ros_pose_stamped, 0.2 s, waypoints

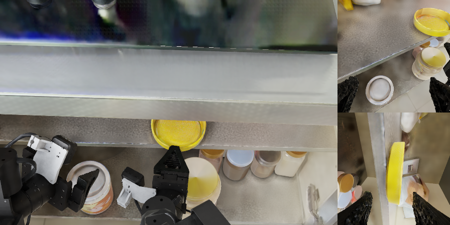R 405 -66 317, 99 -8 -15, 15 -1 99, 53. L 371 127 352, 73 -44 -52, -50 -86 2, 93. Camera 35 -69 1099, 52 2 -85, 3 -100 0
right_pose: {position: {x: 0.4051, y: -0.0663, z: 0.3169}, orientation: {x: 0.555, y: 0.515, z: 0.443, w: 0.480}}
right_gripper: {position: 0.0531}
left_pose: {position: {x: 0.3710, y: 0.1265, z: 0.3525}, orientation: {x: 0.843, y: -0.222, z: 0.471, w: 0.135}}
left_gripper: {position: 0.0933}

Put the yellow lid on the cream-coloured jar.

right_pose: {position: {x: 0.4261, y: -0.0675, z: 0.3136}, orientation: {x: 0.551, y: 0.510, z: 0.444, w: 0.489}}
right_gripper: {position: 0.0470}
left_pose: {position: {x: 0.3710, y: 0.1265, z: 0.3525}, orientation: {x: 0.842, y: -0.222, z: 0.472, w: 0.136}}
left_gripper: {position: 0.0939}
